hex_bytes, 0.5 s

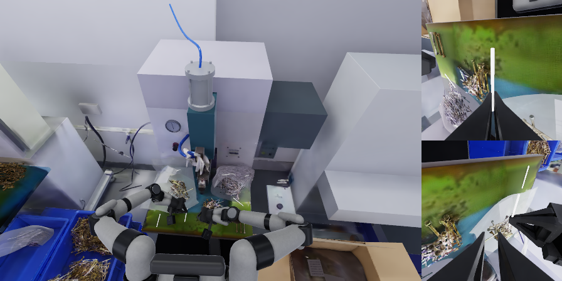R -60 1068 461, -60 75 27, -78 -63 1, 16. L -142 1095 504, 58 81 -6, -81 59 9, 2. Camera 1201, 0 72 69, 100 0 0

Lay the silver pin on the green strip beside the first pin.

6E564E74896A8E55EFD1281DA526B55297F37E6FEA
